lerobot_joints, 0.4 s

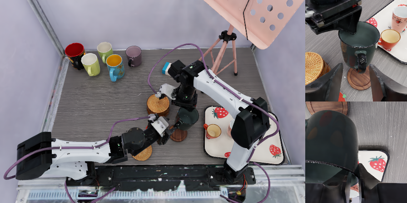R joints 36 102 92 -79 -4 -43, 258 -133 145, -1 8 -100, 98 -18 -3, 11. L joints -74 70 29 35 -22 3, 165 -44 189, 61 -79 -10, -79 -60 -9, 43. Camera -172 10 951, 50 2 -86, -1 -100 -2
{"right_j1.pos": 35.5, "right_j2.pos": 101.6, "right_j3.pos": 92.3, "right_j4.pos": -78.5, "right_j5.pos": -3.7, "right_j6.pos": -43.4, "right_grip.pos": 13, "left_j1.pos": -74.4, "left_j2.pos": 70.3, "left_j3.pos": 29.2, "left_j4.pos": 35.1, "left_j5.pos": -22.1, "left_j6.pos": 3.3, "left_grip.pos": 49}

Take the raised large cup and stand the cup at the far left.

{"right_j1.pos": 35.5, "right_j2.pos": 101.7, "right_j3.pos": 92.3, "right_j4.pos": -78.8, "right_j5.pos": -3.5, "right_j6.pos": -43.4, "right_grip.pos": 0, "left_j1.pos": -74.8, "left_j2.pos": 86.1, "left_j3.pos": 29.2, "left_j4.pos": 47.0, "left_j5.pos": -24.7, "left_j6.pos": 2.6, "left_grip.pos": 48}
